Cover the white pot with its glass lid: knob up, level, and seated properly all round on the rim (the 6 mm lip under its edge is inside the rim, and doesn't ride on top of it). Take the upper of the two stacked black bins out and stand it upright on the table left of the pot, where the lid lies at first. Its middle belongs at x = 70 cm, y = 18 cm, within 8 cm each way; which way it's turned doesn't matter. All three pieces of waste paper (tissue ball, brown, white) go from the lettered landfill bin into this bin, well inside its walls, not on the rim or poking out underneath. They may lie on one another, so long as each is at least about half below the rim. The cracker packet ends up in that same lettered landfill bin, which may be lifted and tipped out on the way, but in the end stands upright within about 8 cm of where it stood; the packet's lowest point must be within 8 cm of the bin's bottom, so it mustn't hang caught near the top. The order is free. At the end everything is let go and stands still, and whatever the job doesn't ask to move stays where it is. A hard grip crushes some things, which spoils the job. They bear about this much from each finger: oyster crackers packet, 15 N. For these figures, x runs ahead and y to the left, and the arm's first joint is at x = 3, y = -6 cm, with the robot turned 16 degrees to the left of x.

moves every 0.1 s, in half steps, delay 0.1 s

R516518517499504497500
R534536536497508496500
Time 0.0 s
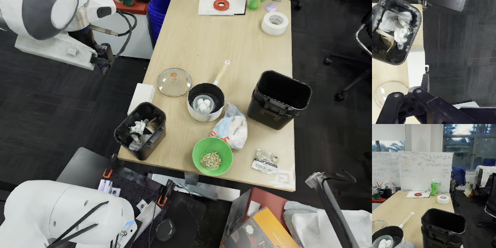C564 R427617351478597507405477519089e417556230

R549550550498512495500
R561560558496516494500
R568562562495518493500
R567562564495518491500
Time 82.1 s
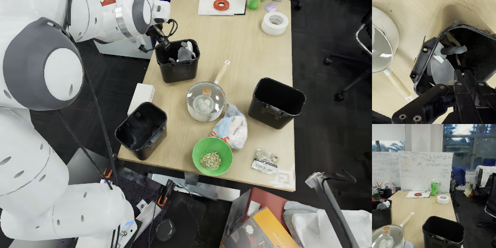C564 R476667420529594518442502582014e429559304

R557494428492464498520
R556498434494460499515
R548498448496462500515
R551494445497462501525
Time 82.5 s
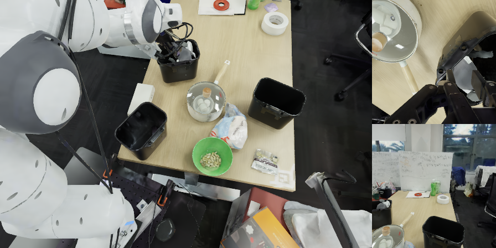C564 R485665408527595517428508569034e432555296

R555490442497460501516
R549490450500464500516
R553490446498462499522
R557490443498458499516
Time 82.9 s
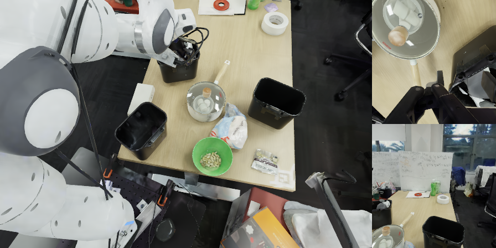C564 R492664399522596517417510554056e434553290

R552492452498464499513
R558494448498462499522
R563496444498460499518
R558496450498464499516
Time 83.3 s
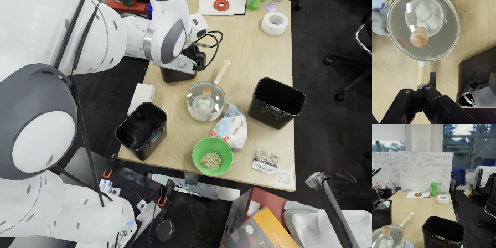C564 R499664390518597518408510537077e435552285

R564498446498464499507
R567500444496464498500
R565502445496466498500
R568506442496464498500
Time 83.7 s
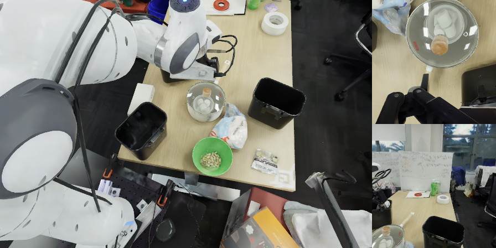C564 R508665382514597519402511518089e437551282

R569508440494462499500
R568510442494464499500
R573512442494464499500
R575516441494464499500
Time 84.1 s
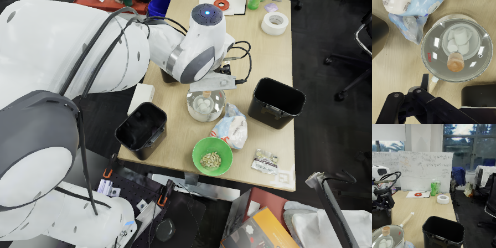C564 R516667372511598518401511499089e439551281

R575518445495464497500
R582522446495464497500
R584524445493464497500
R585524448492464498500
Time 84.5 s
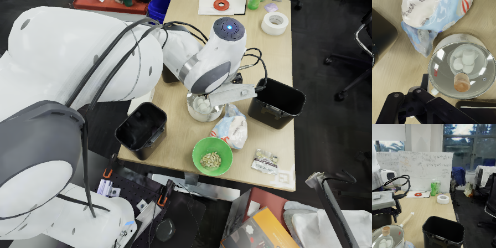C564 R524669362507598517402510480089e441552280

R589522450492464498500
R593522450492464498500
R594520452493466497500
R595522450491464496500
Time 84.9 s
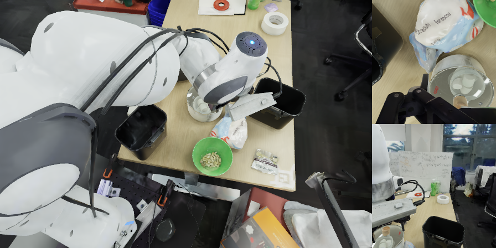C564 R533672352504599515408509462089e444553282

R596524449490462497500
R595522450490464497500
R596526449492464498500
R599530448492462498500
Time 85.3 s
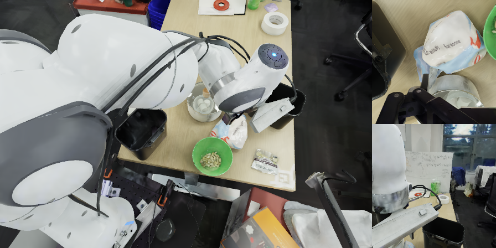C564 R542675343501599511417508445089e448555285

R592532451492464498500
R592540451490464497500
R592546453490464497500
R584546459492466498500
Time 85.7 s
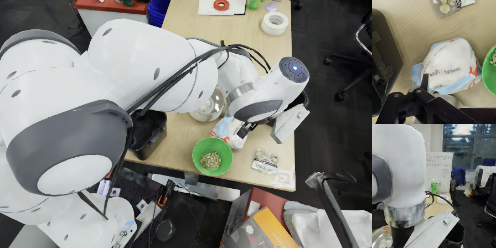C564 R551680334500600508429505430089e454558288

R584556460495472497500
R581564461495476497500
R582570460495478497500
R574560471497482496500
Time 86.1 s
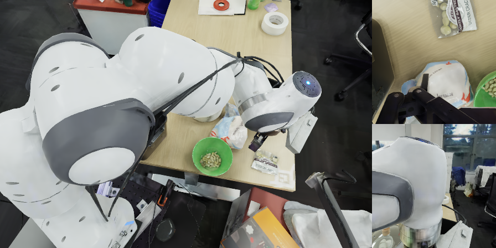C564 R558687326498600504440502420089e461562291

R573562478497484496500
R569562482498486495500
R567560486498486495500
R562556486499488493500
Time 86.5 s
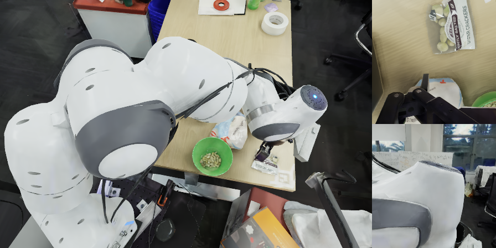C564 R563694321497600502446500416089e466566293

R558550490499490493500
R553542492501492494500
R549536495501494494500
R546530496501494494500
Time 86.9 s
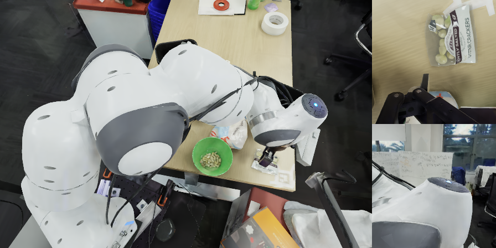C564 R566701318497600501451499413089e471570295

R546528498501496494500
R543528499501496494500
R543528499501496494500
R543528499501496494500
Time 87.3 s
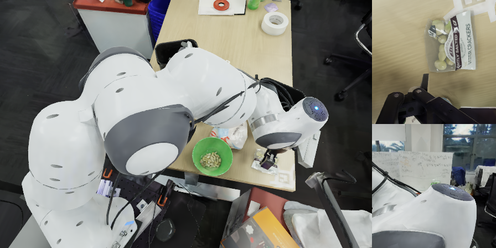C564 R568703317497600500453499412089e473572295

R540524499
R537518502
R536516504
R533512505
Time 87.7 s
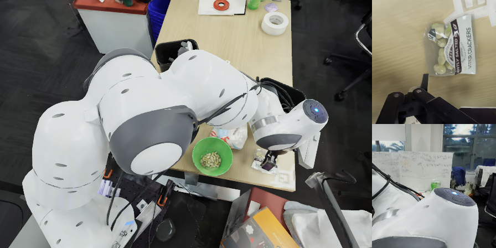C564 R569705316497600500454499411089e474573296

R533512505
R528512502
R520512501
R511508501
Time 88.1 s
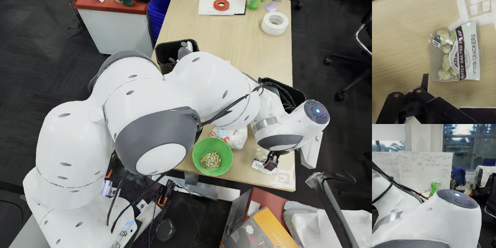C564 R572706316499600501455500411089e475574296

R504502502
hold
R497494501
R496496500
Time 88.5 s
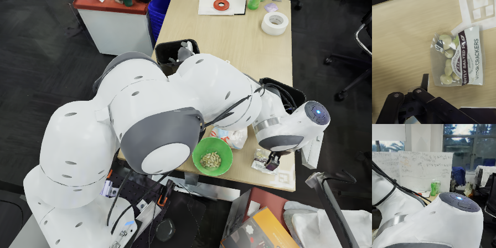C564 R574707317500600501455501411089e477576297

R496496500
R496496500
R496496500
R496496500
R496496500
R496496500
R495514497501496503500
R495530496501492503500
R496546494499490502500
R497560492500488500500
R502564492500492500500
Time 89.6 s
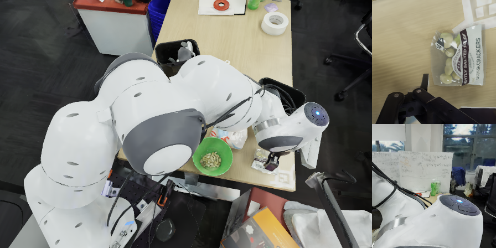C564 R573709317499600501458501409089e477576296

R503562495e533528492
R504556495e530526488
R507546495
R509536491
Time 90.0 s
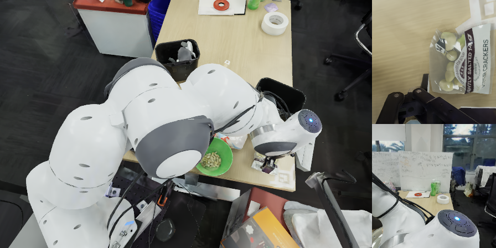C564 R572716317498600503460502409089e481579296

R511532492
R510530494495498497500
R512526494495496497500
R512528494495498497500e521518488
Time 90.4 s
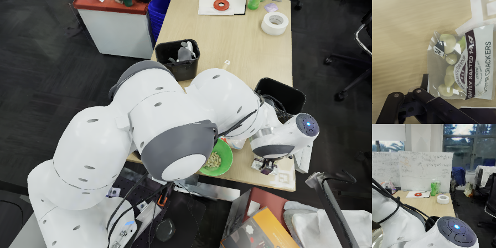C564 R572719317498600503459502409089e482581295

R510530494e522518486
R511528492
R512524490
R511520492
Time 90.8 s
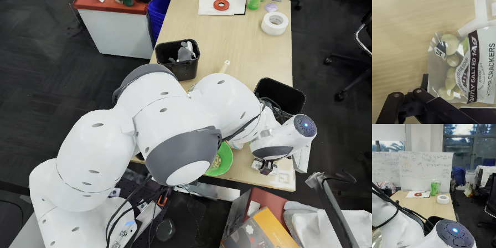C564 R572721317499600503461502408089e484581294

R511516496
R511514496
R511514496
R509514495
